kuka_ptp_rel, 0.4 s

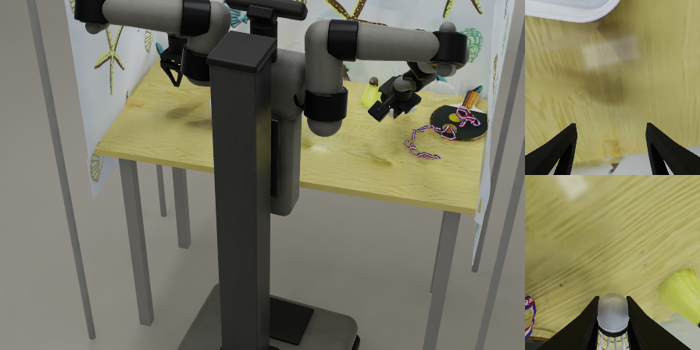R joints -77 69 -95 -104 -42 -20 -26, 437 -228 54, 33 20 -92, 36 88 32, 21. L joints -80 108 -90 -132 -5 9 -65, 286 337 130, 1 -1 -100, -100 9 -1, 56. Torso joints 509. Base. Camera -1504 -575 1332, 74 28 -61, 35 -94 0

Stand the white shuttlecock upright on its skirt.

R: PTP_REL {A1 5.31, A2 5.04, A3 3.66, A4 2.13, A5 22.05, A6 -4.50, A7 6.18}
R: GRIP(7.1)
L: GRIP(56.5)
